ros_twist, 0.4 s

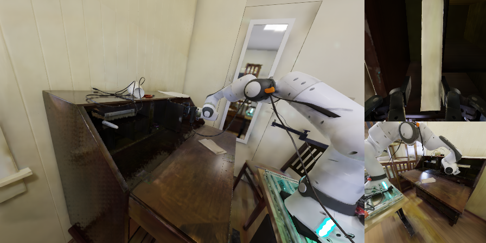R 788 -465 160, 100 5 1, 1 0 -100, 47. Camera 391 488 385, 32 -89 -32, -91 -38 17

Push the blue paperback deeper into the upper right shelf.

twist: {linear: {x: 0.000, y: 0.001, z: -0.001}, angular: {x: 0.00, y: 0.00, z: 0.00}}
gripper: {position: 0.046}
